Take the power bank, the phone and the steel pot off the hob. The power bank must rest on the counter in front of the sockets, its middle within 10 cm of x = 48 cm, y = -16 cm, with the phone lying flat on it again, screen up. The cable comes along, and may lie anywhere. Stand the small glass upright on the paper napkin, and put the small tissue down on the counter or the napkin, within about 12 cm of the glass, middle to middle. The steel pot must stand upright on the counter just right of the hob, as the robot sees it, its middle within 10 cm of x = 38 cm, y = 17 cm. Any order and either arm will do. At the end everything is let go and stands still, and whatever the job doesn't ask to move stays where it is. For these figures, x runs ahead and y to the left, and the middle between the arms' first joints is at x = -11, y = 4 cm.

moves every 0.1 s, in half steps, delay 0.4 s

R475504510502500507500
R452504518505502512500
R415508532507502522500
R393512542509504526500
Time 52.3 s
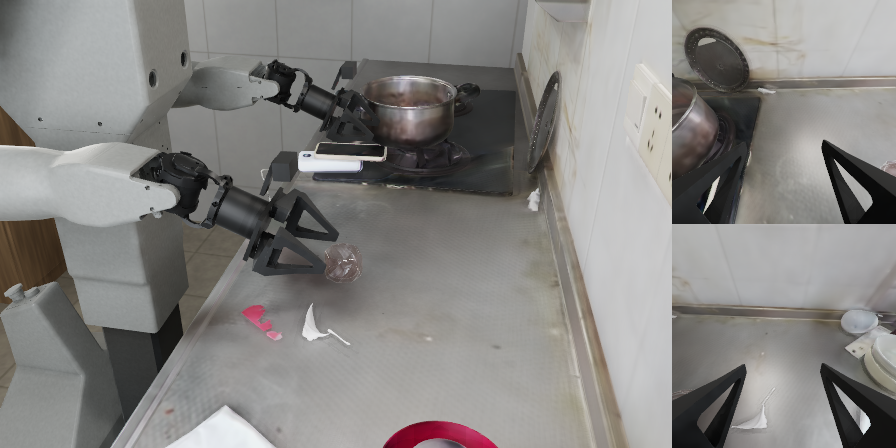C529 R500607422591536481481497402089e342595459 L523610542590539480478501402089e366596570

R389512543510504528500
R395512540509504526500e419440525
R414508531507504522500e434448511
R431504527507502517500
R453502514503502511500
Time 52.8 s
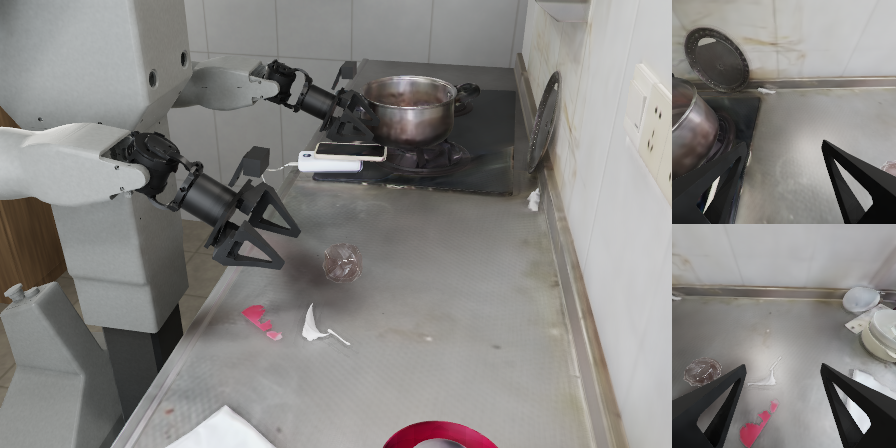C529 R483610429584551482480499402089e332589463 L523610542590539480478501402089e366596570

R471498509502502507500
R488498505e488492489
R499496501e496498486
R503494497
R504494496
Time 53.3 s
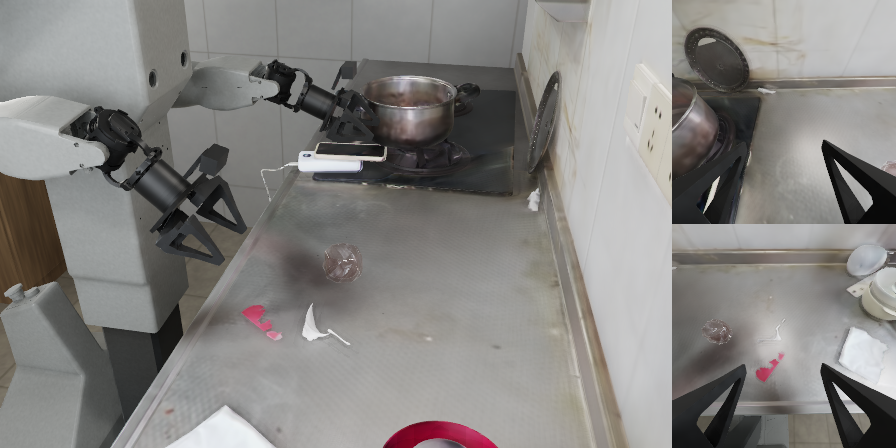C529 R464613436574566483478500403089e318578467 L523610542590539480478501402089e366596570

R504494496
R505494497
R504494498
R501496499
hold
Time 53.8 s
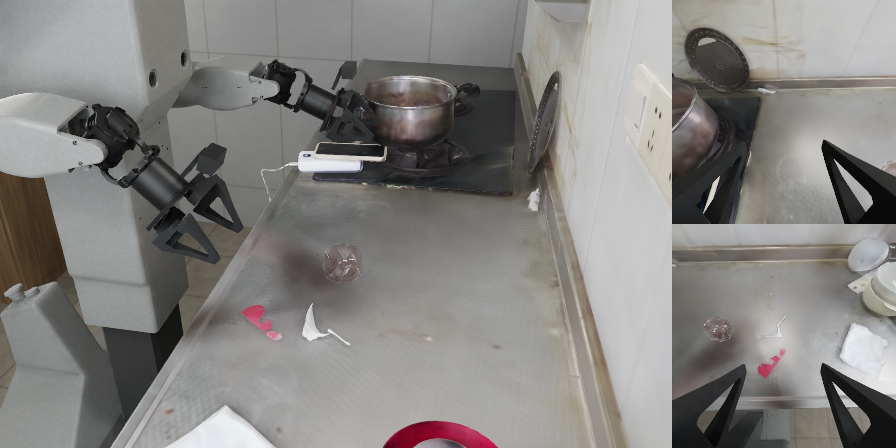C529 R463613436573567483477501403089e317577466 L523610542590539480478501402089e366596570

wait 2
R508506499499488501482
R514512499499476501482
R527516494497460503490
R532524491493450505500
R538528493493442505500e538510306
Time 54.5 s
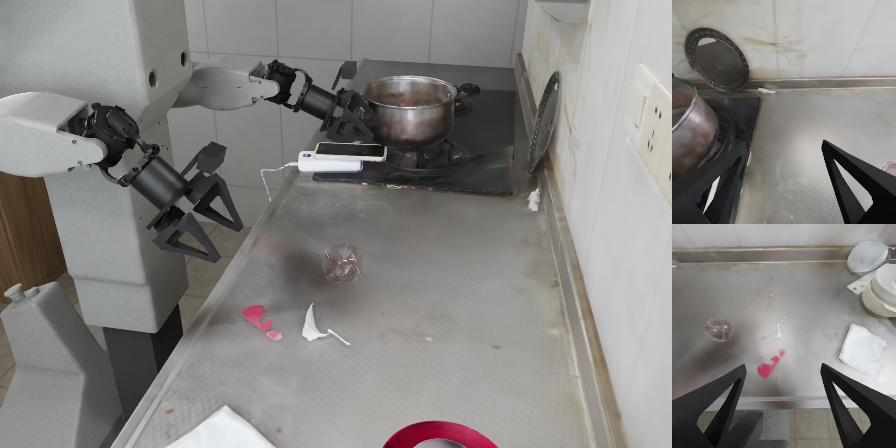C529 R464613436573566484478501402085e317577464 L523610542590539480478501402089e366596570

R542530492493436505500e553500287
R545534492493430507500e570490271
R549536487492422506500e590478257
R553538486491416508500e611468248
R556542483491408508500e631456244
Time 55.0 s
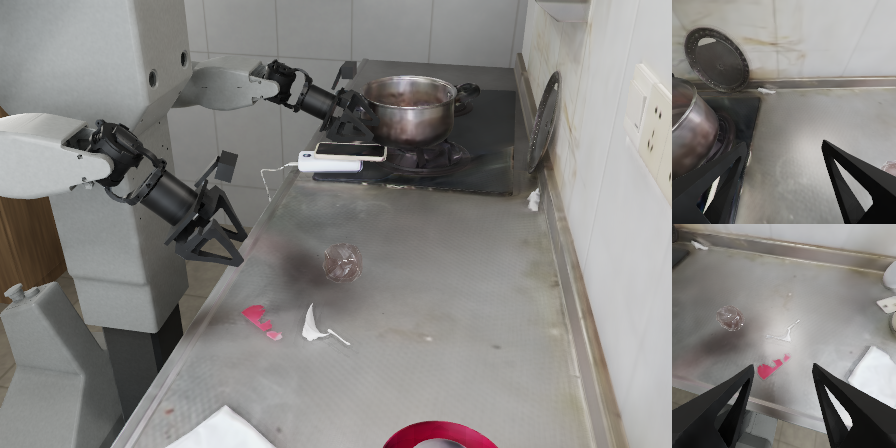C529 R468616436574568504506499400070e320580440 L523610542590539480478501402089e366596570

R558544480489402509500e652448244
R559546475489398509500e667442258
R558544471488400511500e675440276
R552538463488412511500e661442309
R548536457486416509500e660444335
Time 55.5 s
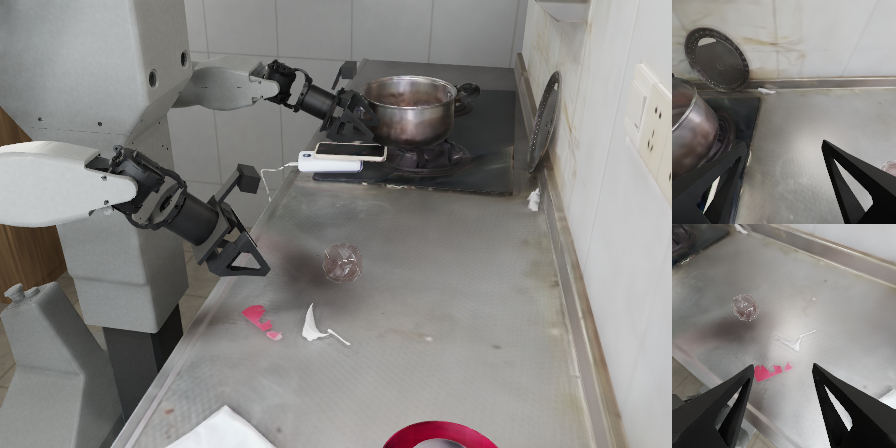C529 R475621437568569527538498408070e330579412 L523610542590539480478501402089e366596570

R541530454486430506500e638450369
R541526454486434506500e628460395
R536520460488448505500e607470424
R536518468492450503500e602482446
R534514474493458502500e584490462
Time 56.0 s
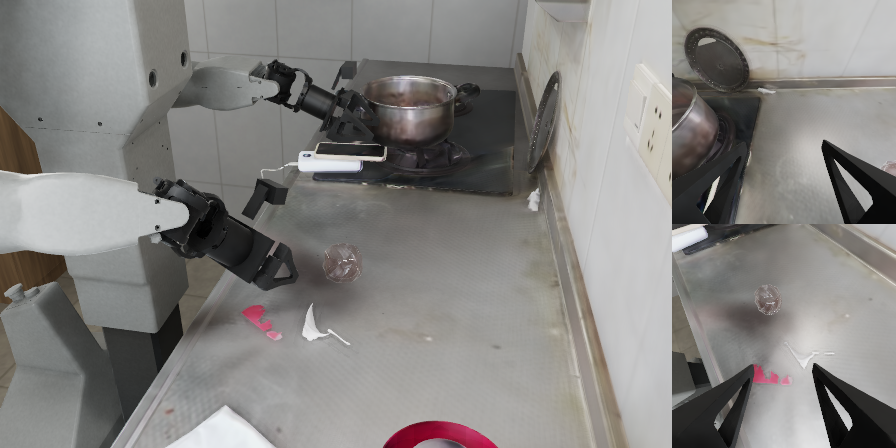C529 R481627439549571551572499431070e349574388 L523610542590539480478501402089e366596570

R534514477493460502500e584498475
R530510481496472502500e563502486
R533510487496468502500e563508492
R531512490496466502500
R532512491497468500500
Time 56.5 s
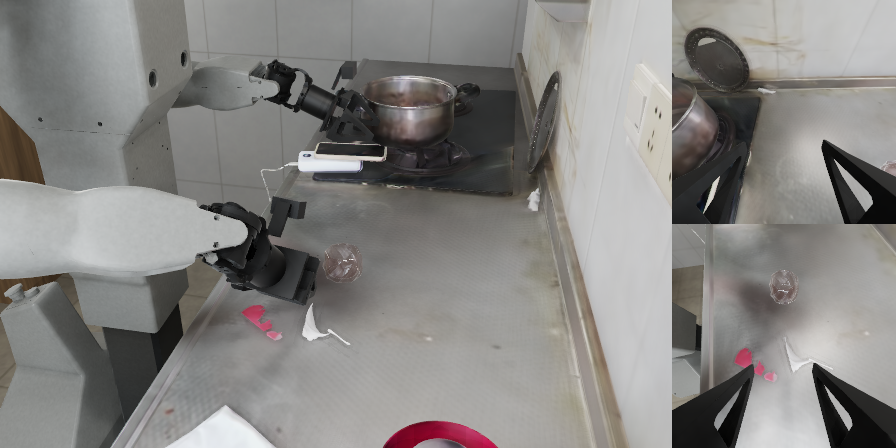C529 R486632435525575562593500463070e369571375 L523610542590539480478501402089e366596570

R534502492499478499500
R524500497499486499500
R510502501500494500500
R500504506
R496506504
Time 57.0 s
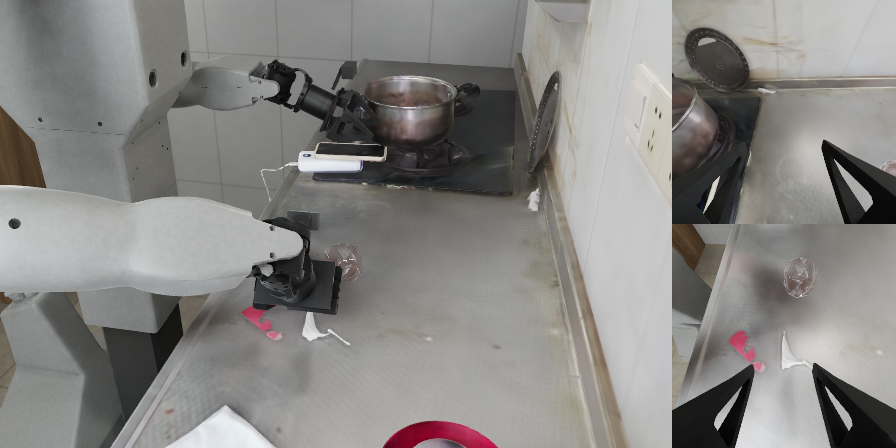C529 R492635432507577564599501488070e382572373 L523610542590539480478501402089e366596570

R496504504
R497504503
R497504503
R497504503
R499502501
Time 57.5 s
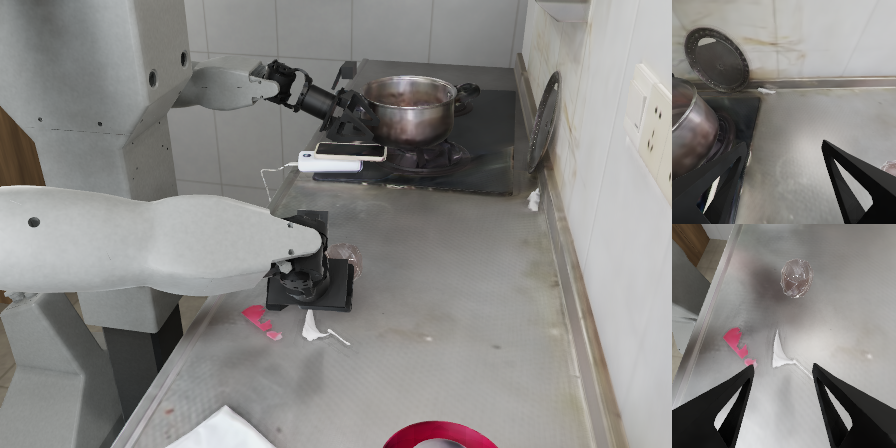C529 R493634432506577564600500491070e386573374 L523610542590539480478501402089e366596570

R499502501
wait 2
R498526517
R496546529
R494552537
R499528526
R502520515
R505520512
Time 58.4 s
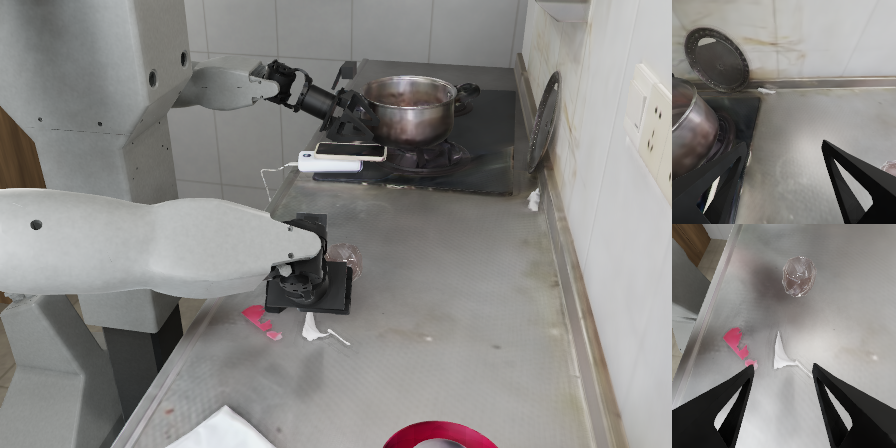C529 R492637433505577564600501491070e386574375 L523610542590539480478501402089e366596570

R503524511500500497500
R502518515
R501514514
R503512508
R504512504
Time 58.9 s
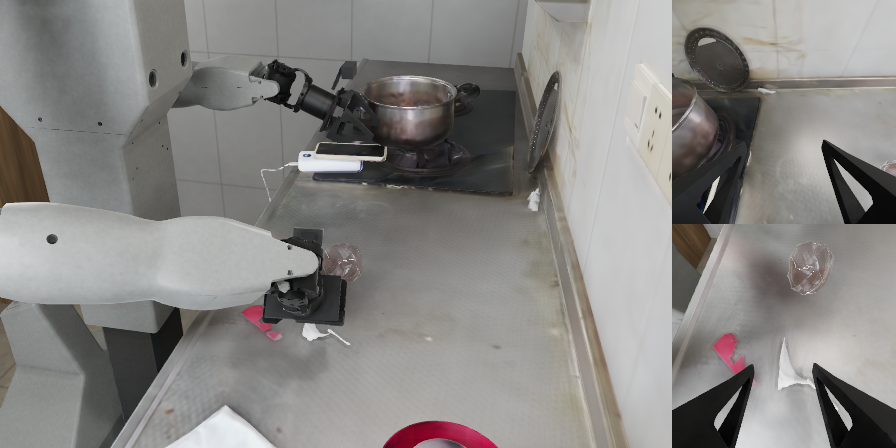C529 R491646439504577564600501492070e386578379 L523610542590539480478501402089e366596570

R505512507
R503512508
R503506505
R503502503
R504498498
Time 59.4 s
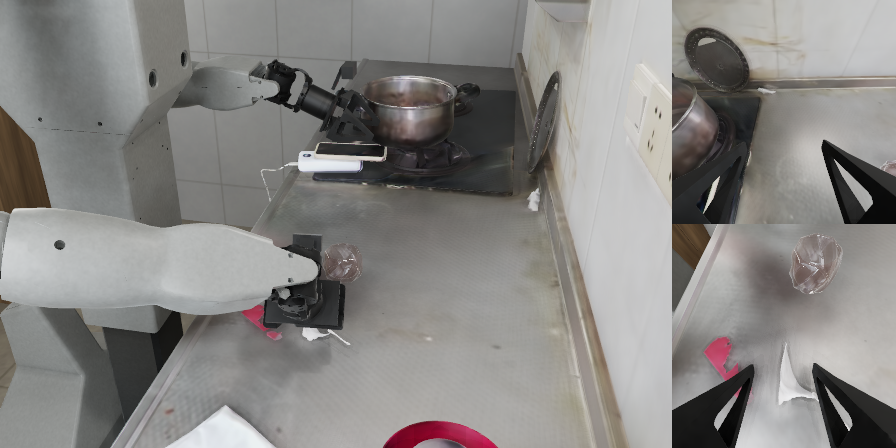C529 R490650442504576565600501492070e386580381 L523610542590539480478501402089e366596570

R504498498
R506498500
R506498500
R504498498
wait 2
R500500500500498500494
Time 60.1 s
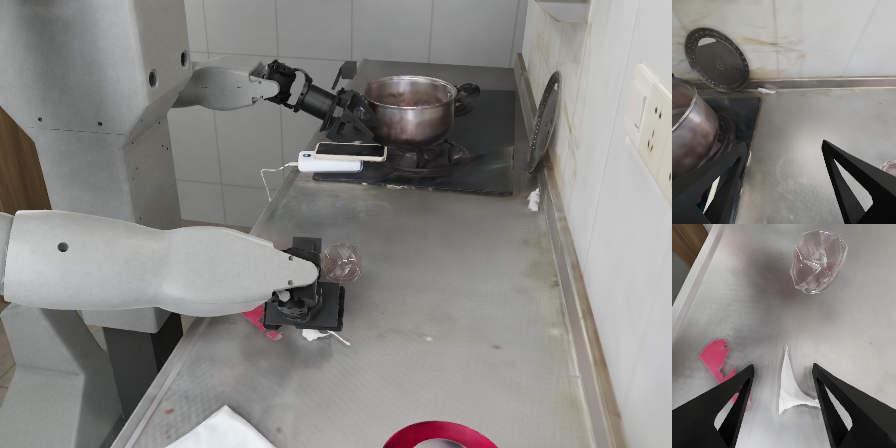C529 R490651443505576565600501492070e386581382 L523610542590539480478501402089e366596570

R500500500500498500494
R500500500500500500489
R500500500500500500489
R500500500500500500489
R500500500500500500489
R500500500500500500489
R500500500500500500489
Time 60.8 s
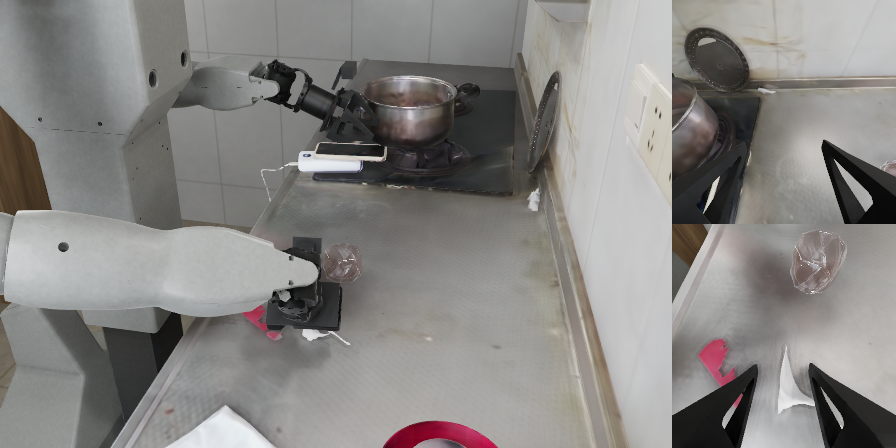C529 R491651443505576565600501492055e386581382 L523610542590539480478501402089e366596570

R500500500500500500489
R500500500500500500489
R500500500500500500489
R500500500500500500489
R500500500500500500489
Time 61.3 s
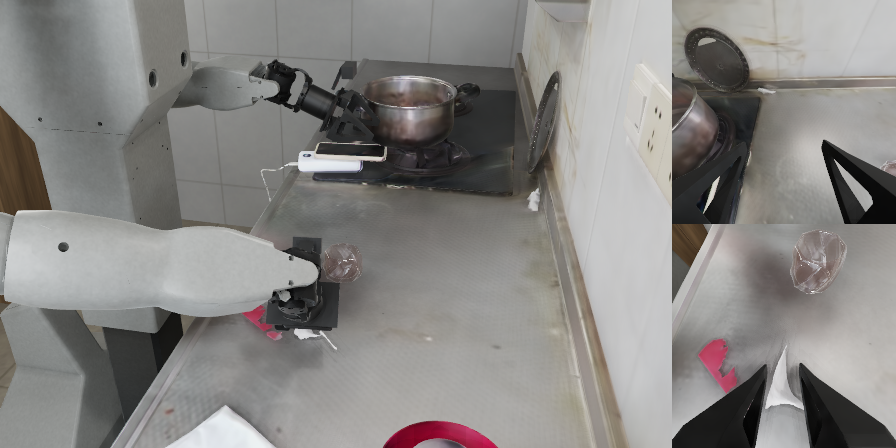C529 R491651443505576565600501492033e386581382 L523610542590539480478501402089e366596570

R500500500500500500489
R500500500500500500494
R500500500500500500494
R500500500500500500494
R500500500500500500505
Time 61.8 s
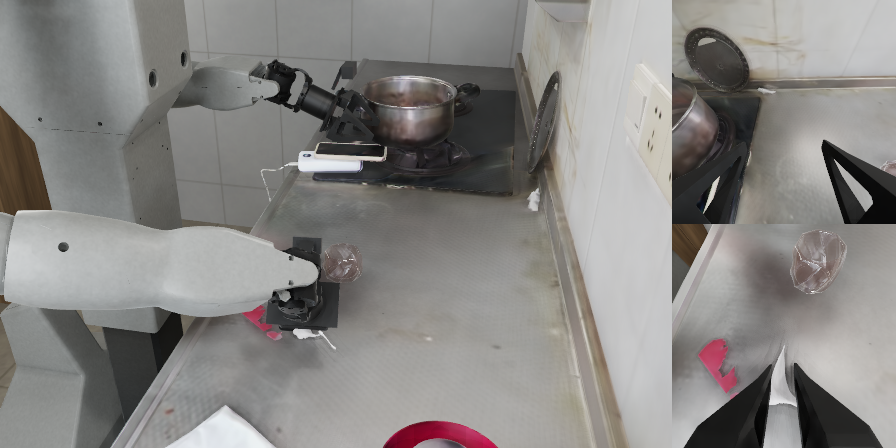C529 R491651443505576565600501492026e386581382 L523610542590539480478501402089e366596570

hold
hold
R498458487500512500500
R494416476500524500500
R490428472500532500500
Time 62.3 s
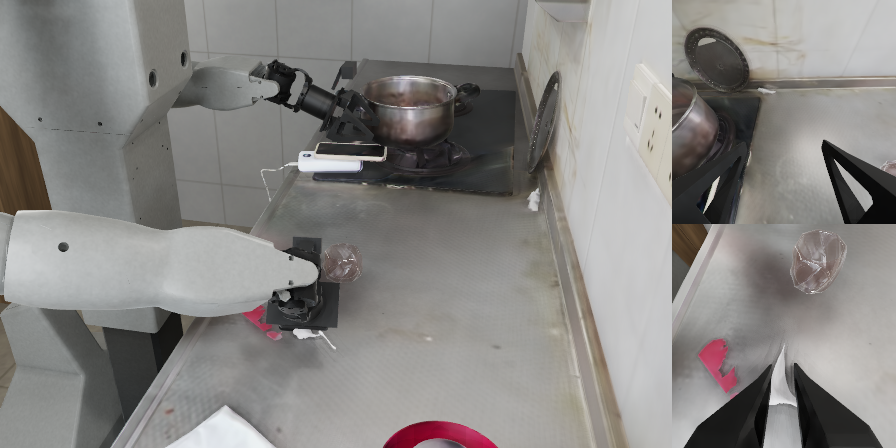C529 R491651443505576565600501492026e385580381 L523610542590539480478501402089e366596570

R482474466496536502500
R479506473499540504500
R471506488503538505500
R478502483502538504500
R484498475501538501500
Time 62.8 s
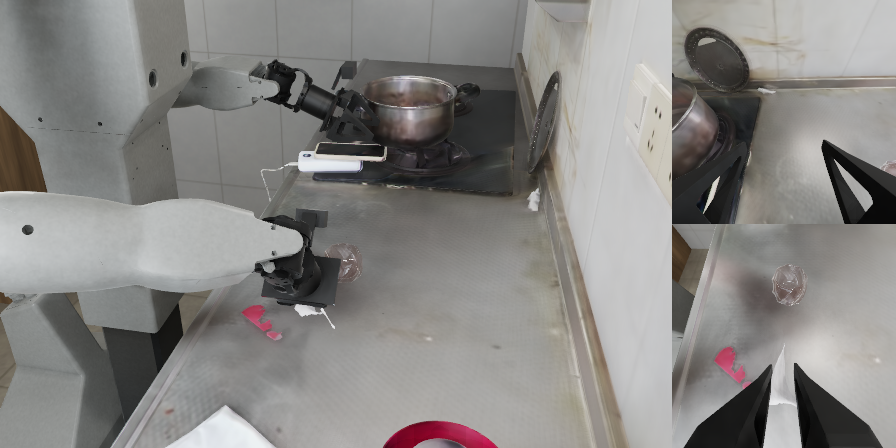C529 R494638436521577560595498470026e378576378 L523610542590539480478501402089e366596570

R483502474501538501500
R480504474501538501500
R476508476503538503500
R477508477503538503500
R482506476503538503500
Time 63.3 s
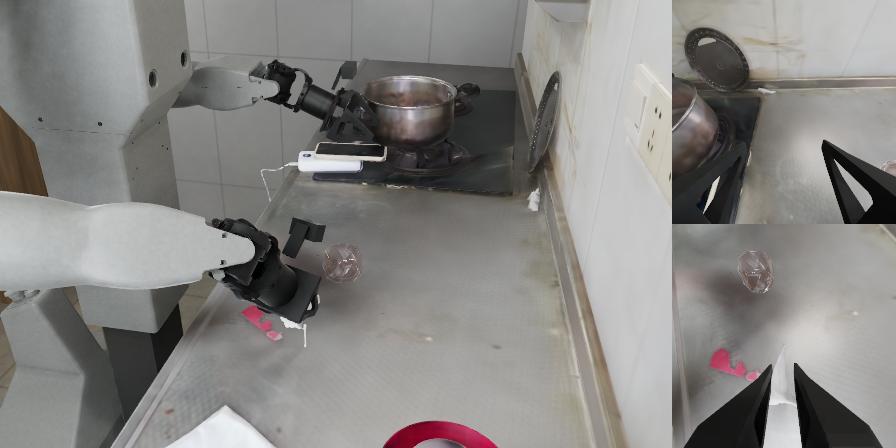C529 R491637430538577552582499442026e366576381 L523610542590539480478501402089e366596570

R483504474501538501500
R484502475503540500500
R483502477504540501500
R483504477504540501500
R487502475503538500500
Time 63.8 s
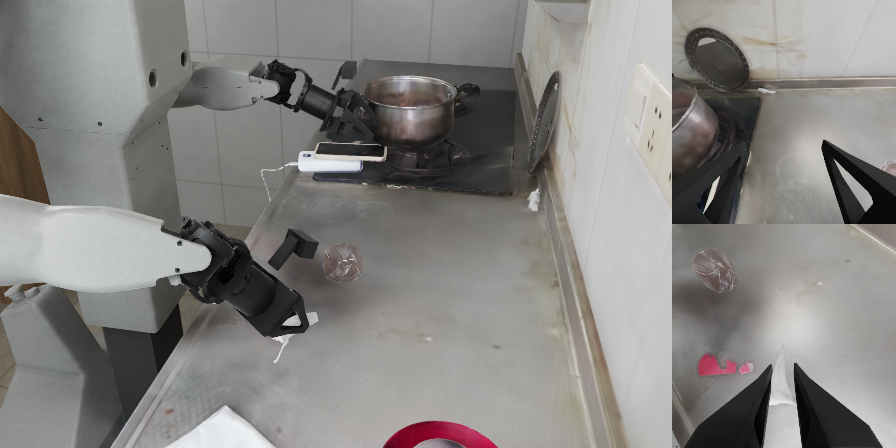C529 R488638421553577536557499418026e353579391 L523610542590539480478501402089e366596570

R489500474503540500500
R489500474503540500500
R490500475503540500500
R489502477503540500500e492526581
R490502475504540498500e501526581
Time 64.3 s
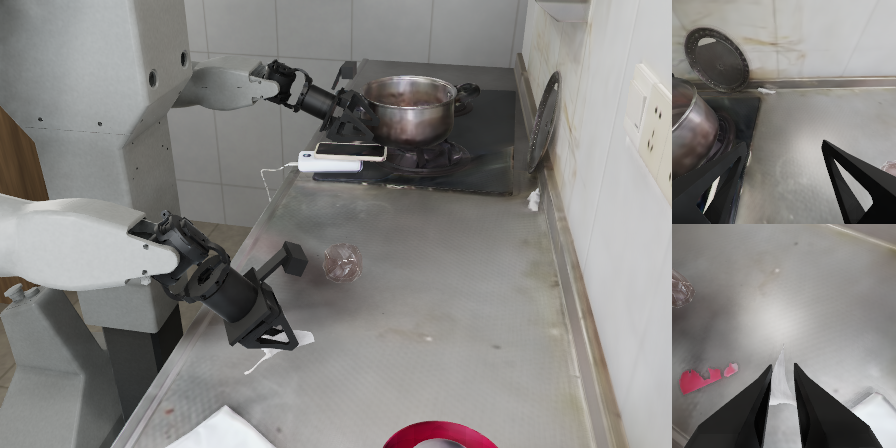C529 R486638412562577515526499403026e344586408 L523610542590539480478501402089e366596570

R490504478504538498500
R491506474501540499500
R495508485503540500500
R498514485504540498500
R499518477503538497500e534520579
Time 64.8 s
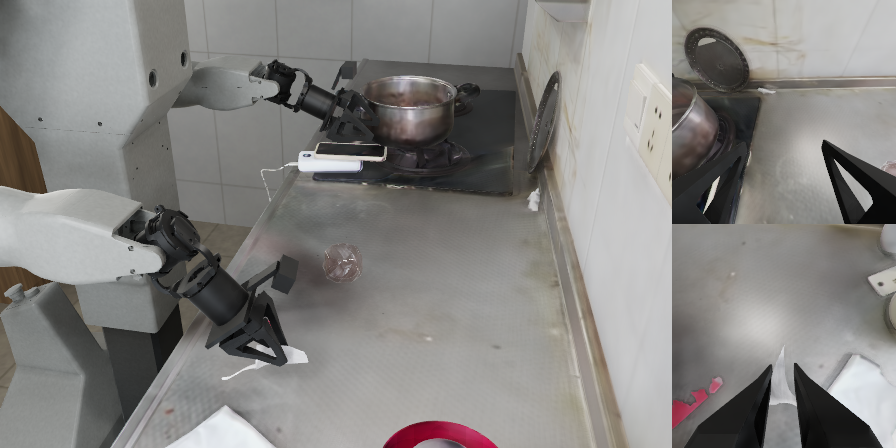C529 R483638403564577494491499400026e343593428 L523610542590539480478501402089e366596570

R499514483501524499500e518510534
R498522496503512500500
R501522493500508500500
R498526493500510500500
R500522497500508500500
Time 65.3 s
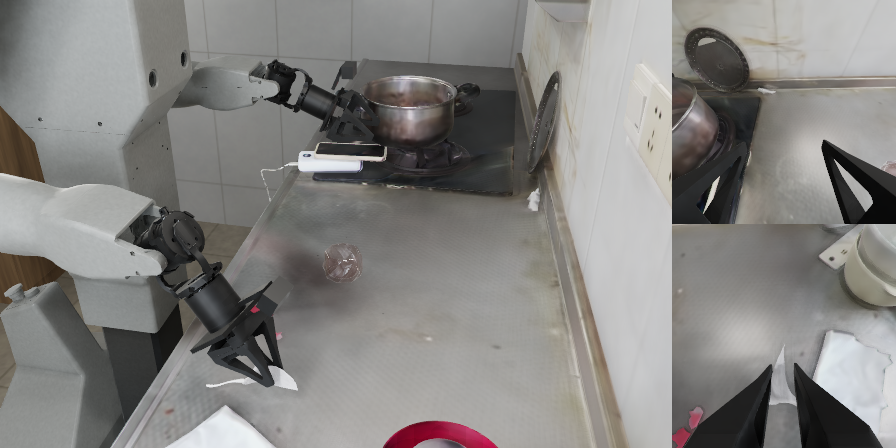C529 R481642398557577473458500409026e348599451 L523610542590539480478501402089e366596570

R501516499500506500500e501500493
R501514496500506500500e498500485
R503514497
R500514494499506501500
R500512494
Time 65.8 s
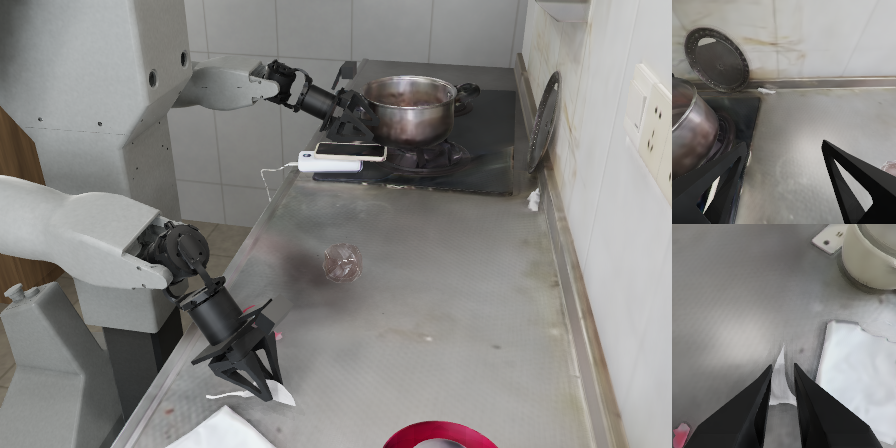C529 R480647396555577469451500413026e350599454 L523610542590539480478501402089e366596570

R503506497e498500490
Re495498488
hold
R498498496
R498498496
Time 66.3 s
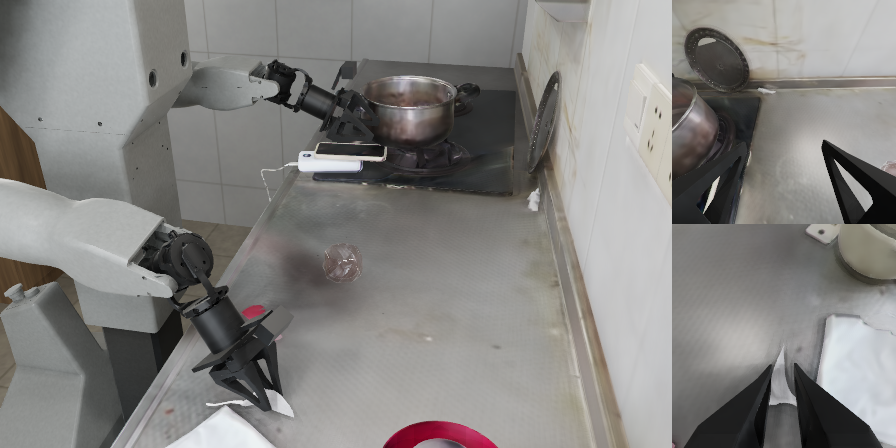C529 R481650396554577467448499415026e350599453 L523610542590539480478501402089e366596570

hold
hold
hold
hold
hold
R500494500500500500540
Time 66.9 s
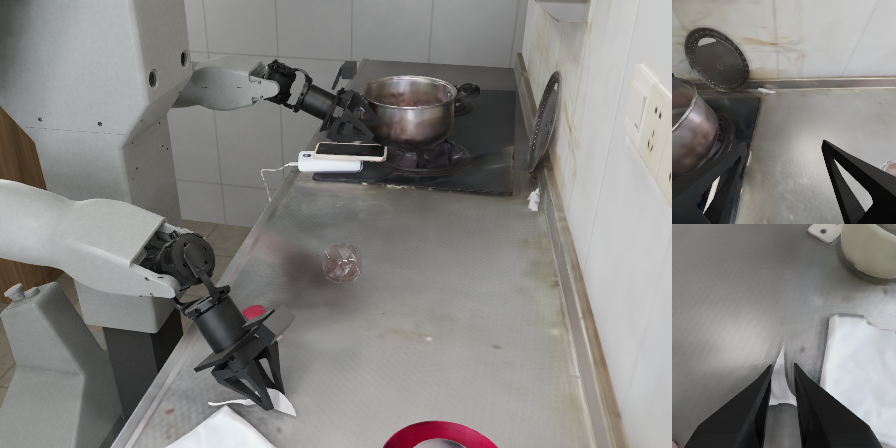C529 R481650396554578468449500414026e350599452 L523610542590539480478501402089e366596570

R500488500500500500540
R500456500500500500540
R501424501501500499535e492496485
R507412525500494497523e483492477
R510422549498484496510
R514460593500470497500
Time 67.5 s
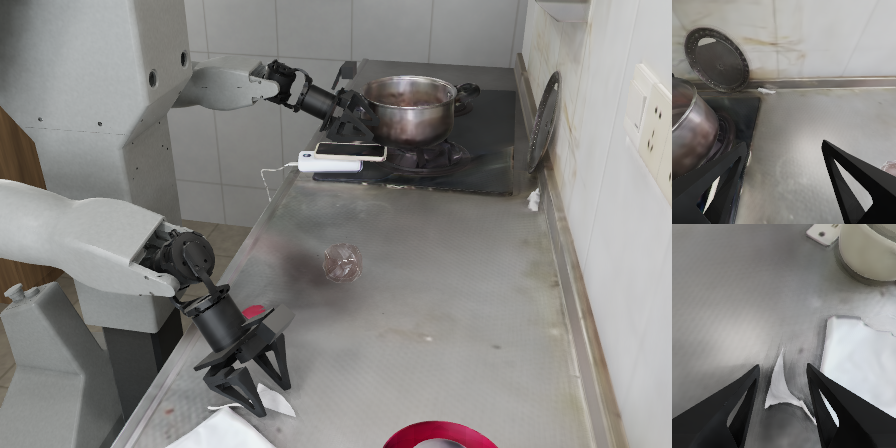C529 R481647396554578467449499414067e350599451 L523610542590539480478501402089e366596570

R517488619500462497500
R519504635500456497500e467476420
R519502621497458497500e482478409
R520498622497456495500e497484407
R522498626498456496500
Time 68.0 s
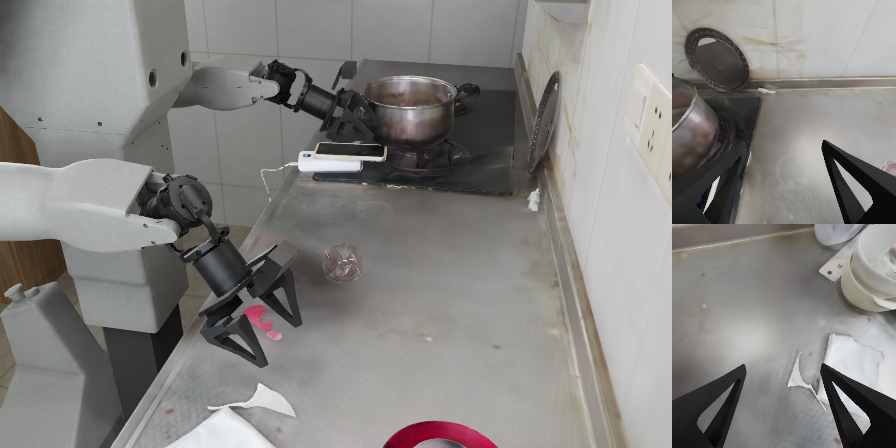C529 R485632412561576477464501407089e346597444 L523610542590539480478501402089e366596570

R526496622498458496500
R530494620498458493500
R529496614498460493500e554504439
R526500600497464495500e560506441
R525498581497470497500
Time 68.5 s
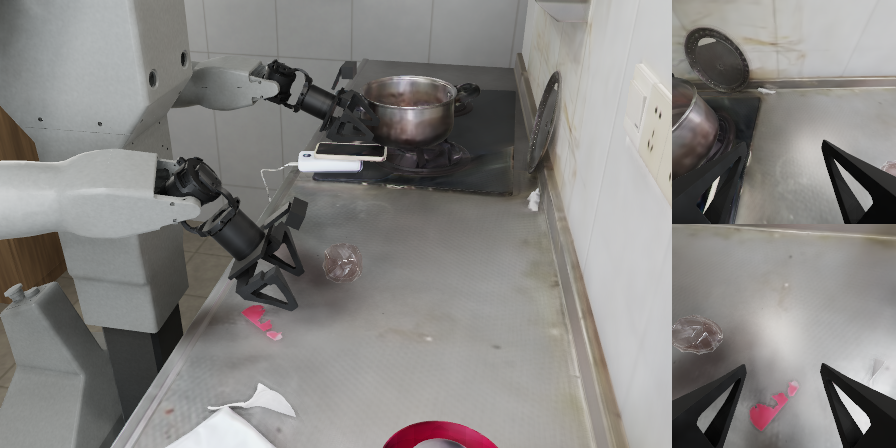C529 R489634444567574500499501400089e345594427 L523610542590539480478501402089e366596570

R522494568498476496500
R517496547500484497500
R510500533499488499500e533502475
R506502514e521498479
hold
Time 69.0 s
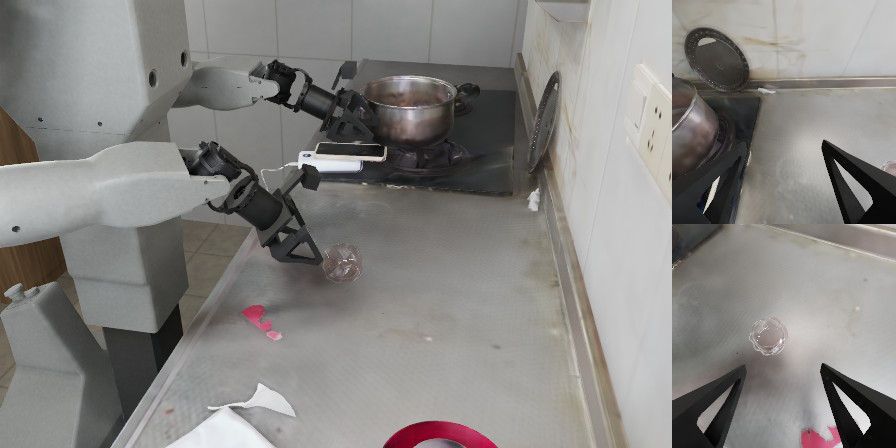C529 R494633470567571520528500404089e356595417 L523610542590539480478501402089e366596570

R505498494
hold
hold
hold
R519524506
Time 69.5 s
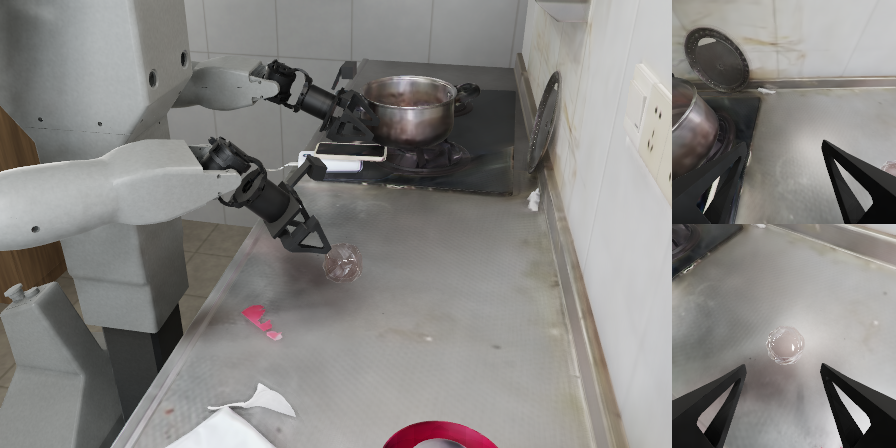C529 R495633474566571524534500406089e362596415 L523610542590539480478501402089e366596570

R535546512501502501500
R542552510
R530526511e531510504
R523520513e528504495
R523520510
R523526501
R519520503
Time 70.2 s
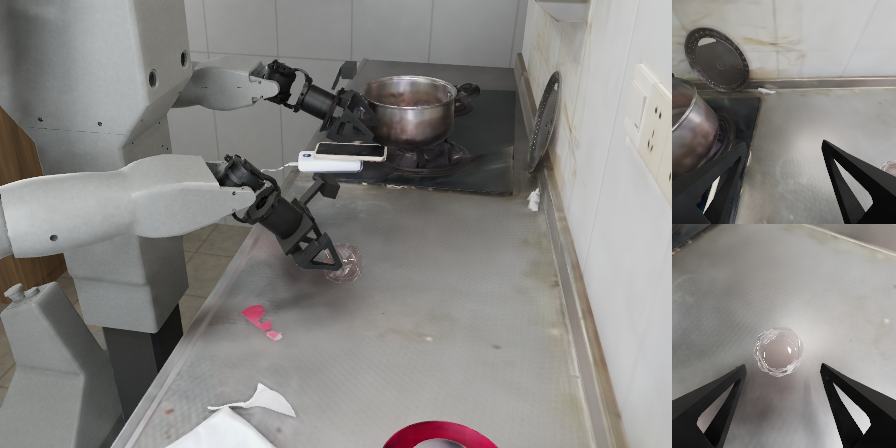C529 R501642475566572523533500405089e366598416 L523610542590539480478501402089e366596570

R515514508
R512512511
R510510509e517500493
R510510509e518500489
R512508505
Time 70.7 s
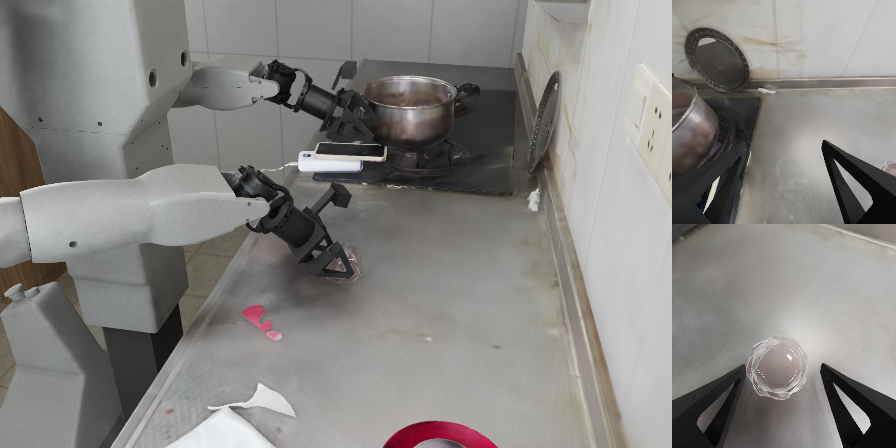C529 R505646476566572522532499405089e371599416 L523610542590539480478501402089e366596570

R510510495
R505506497
hold
hold
hold
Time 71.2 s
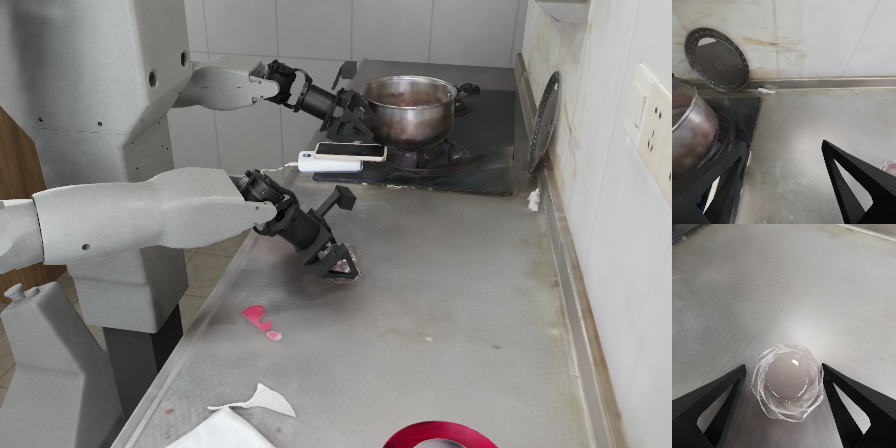C529 R507649479566571524533501406089e374600416 L523610542590539480478501402089e366596570

R501500499501500499491
R501500499501500499491
R499500501501500501482
R497502500501500501482
R500500500500500500482
R500500500500500500482
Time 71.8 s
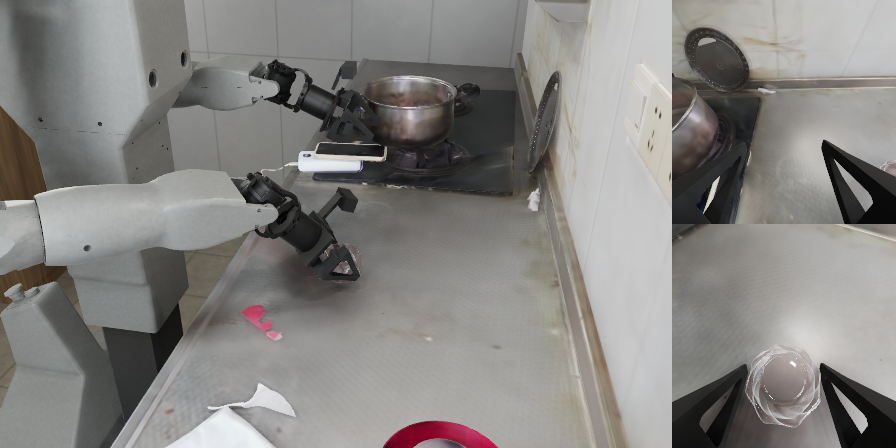C529 R507649478566571524533501406083e375600416 L523610542590539480478501402089e366596570

R500500500500500500491
R500500500500500500491
R500500500500500500491
hold
hold
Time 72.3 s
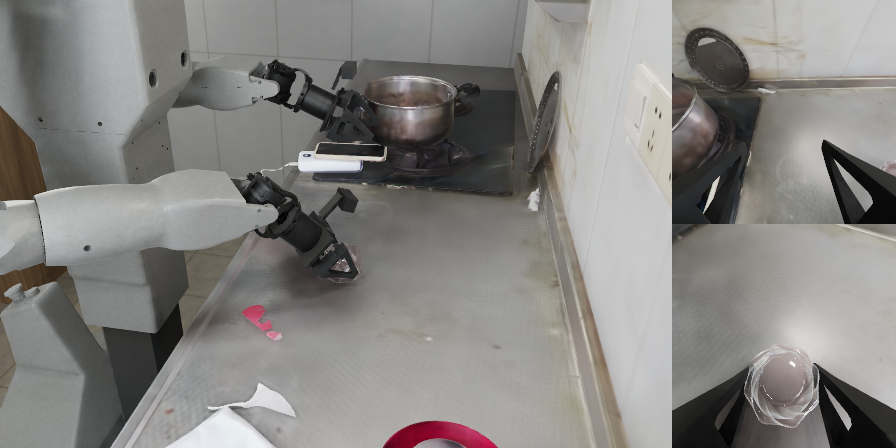C529 R507650478566571524533501406069e375600416 L523610542590539480478501402089e366596570

hold
R499472499
R499444499
R491422471501502499490
R481416443501506496490
R474448421498508496490
R464488423497506500490e462462434
R461506433500506503490e466460435
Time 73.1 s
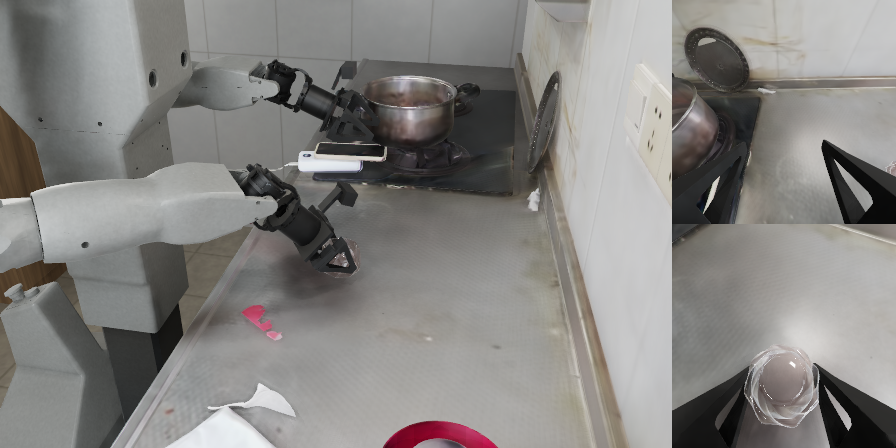C529 R506644477565572524533501406069e374599415 L523610542590539480478501402089e366596570

R475502453
R484492449497504497490
R480492445501504499490
R473492434501506499490
R477502450
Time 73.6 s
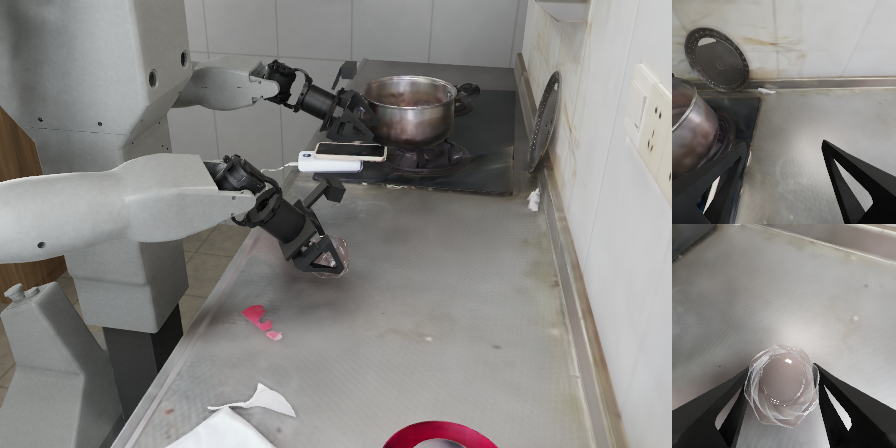C529 R500636458567572519526501404069e365592403 L523610542590539480478501402089e366596570

R473504458499504501490e481466459
R475496453503504500490e478460456
R473492431499506499490
R481498440496504499490
R475502459499504501490
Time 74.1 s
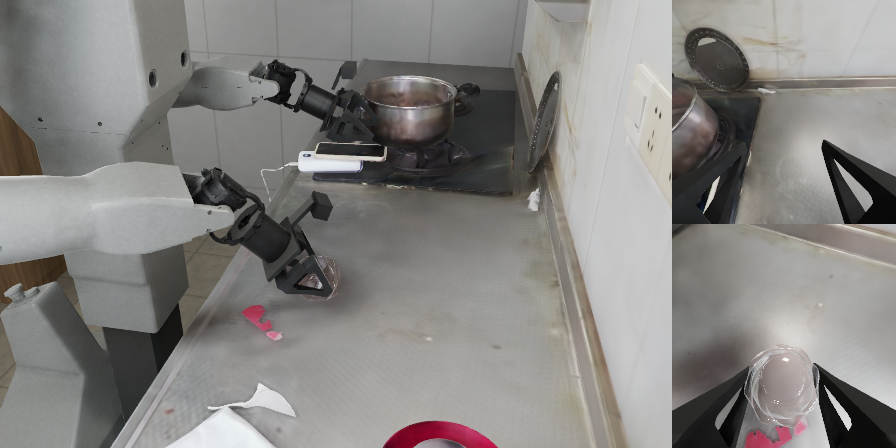C529 R496636446568572516522502402069e359585395 L523610542590539480478501402089e366596570

R472500456503504500490
R472496435501506499490
R477500450
R476502455499504501490
R474500451
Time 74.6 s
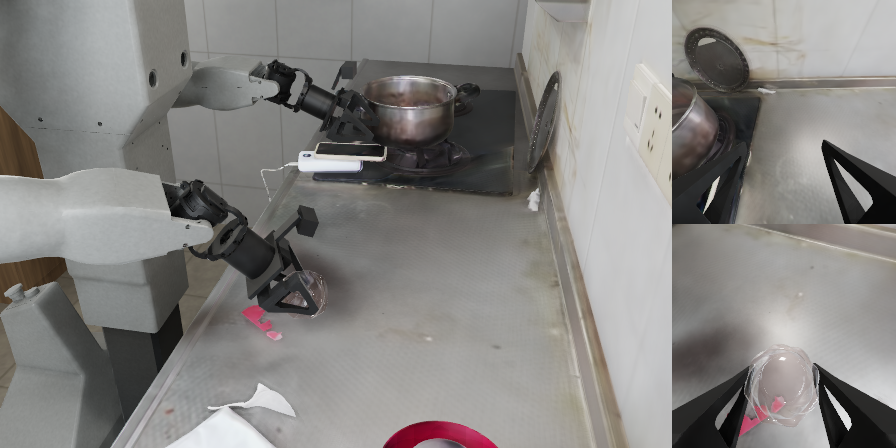C529 R492635434569571513517501402069e354578388 L523610542590539480478501402089e366596570

R472496432500506500490
R476504452
R476504457500504500490
R474502451501504499490
R472498432500506500490
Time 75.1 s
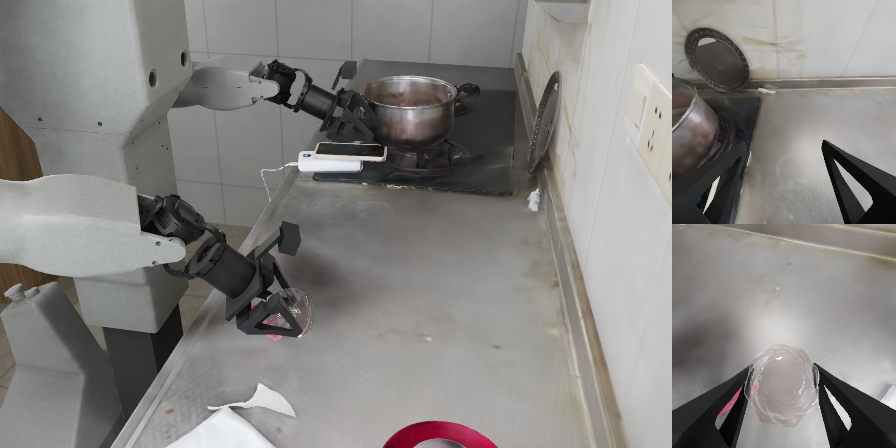C529 R487634419570571509513501401069e348570383 L523610542590539480478501402089e366596570

R476504455
R476504457499504501490e477480499
R474500451501506499490e472480502
R473496431501508499490
R475508459
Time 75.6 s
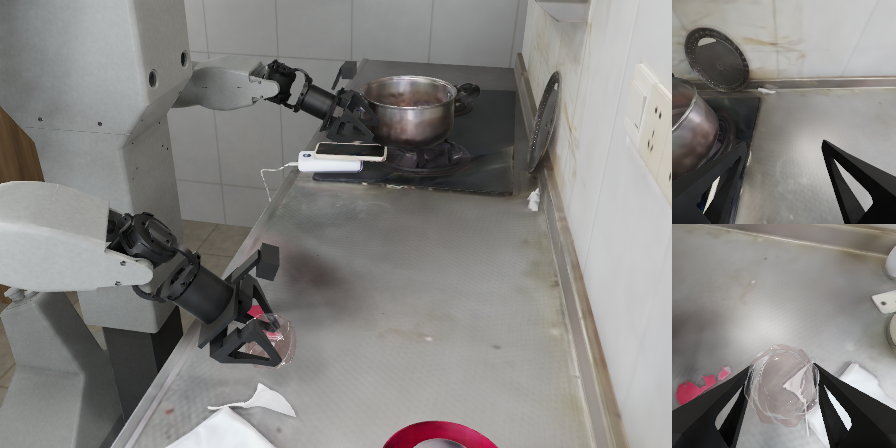C529 R481634404570571505508500400069e342561379 L523610542590539480478501402089e366596570

R474510460500504503490
R476502449500506500490
R476498428500508497490e470492516
R477506453e476504521
R480524469
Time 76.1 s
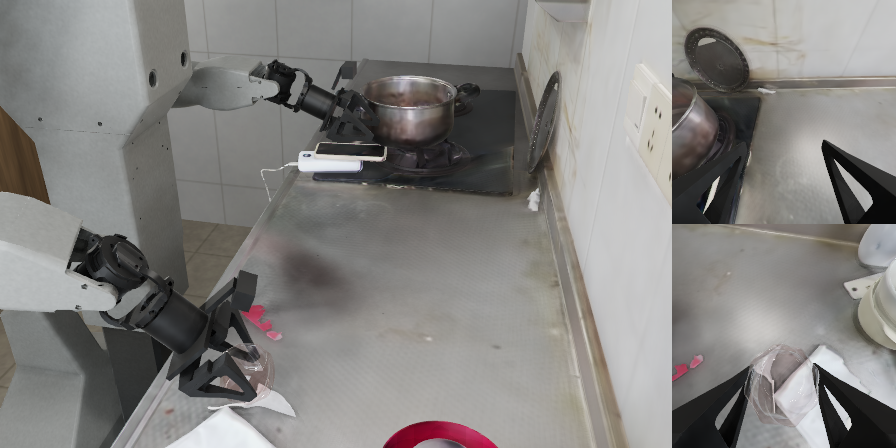C529 R475635392569572502503500400069e337556378 L523610542590539480478501402089e366596570

R480532480504502501490
R487528467e491518522
R491518468497504500490e490522526
R495520488
R501518501
